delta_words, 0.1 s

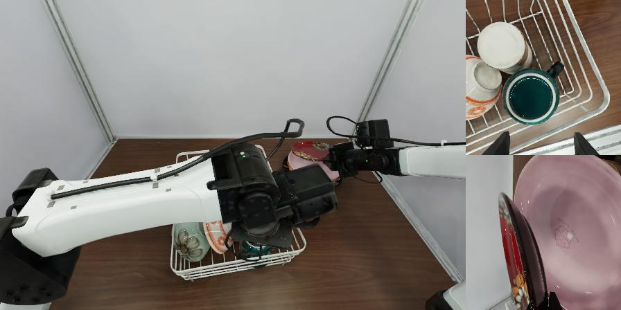R 312 459 533, -27 63 73, 19 77 -61, 8. L 64 399 240, 17 90 40, 97 -9 -22, 54. Camera 582, 0 63 77, 100 0 0

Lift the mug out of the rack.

R right 13 down 12 near 2 cw 3 tipright 1 close 8 L left 9 down 29 away 1 tipnear 2 ccw 1 tipleft 5 open 1
